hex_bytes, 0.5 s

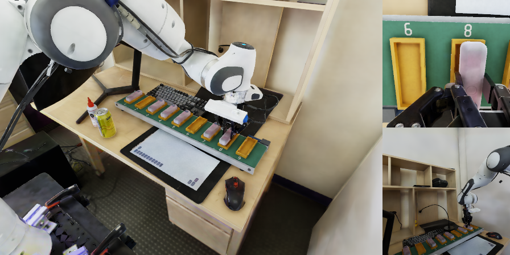R 141 557 627, -2 100 0, -82 -2 58, 30. Camera 632, -1 64 77, 100 1 0

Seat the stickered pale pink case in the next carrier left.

8017FD81B800800800FEB
